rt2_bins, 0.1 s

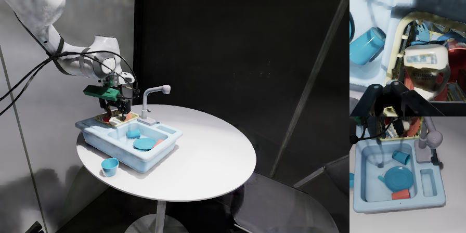R 683 214 110, 17 5 -99, -27 96 0, 73. Camera 177 -363 450, 81 44 -38, 52 -85 12

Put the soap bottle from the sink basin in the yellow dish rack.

0 128 128 128 128 128 128 45
